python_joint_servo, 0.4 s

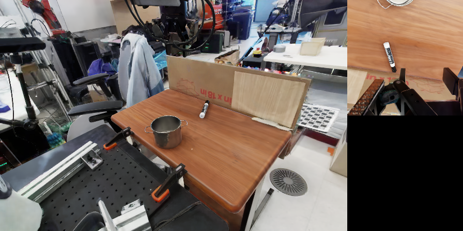R joints 3 1 2 -129 8 136 -17, 549 66 248, 8 12 -99, -28 96 10, 59. Camera 168 -356 377, 53 66 -54, 74 -67 -10
arm.servo_j([0.056, 0.023, 0.028, -2.243, 0.147, 2.369, -0.293])
arm.gripper.move(0.059)

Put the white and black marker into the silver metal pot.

arm.servo_j([0.025, 0.183, 0.014, -2.180, 0.149, 2.497, -0.437])
arm.gripper.move(0.058)
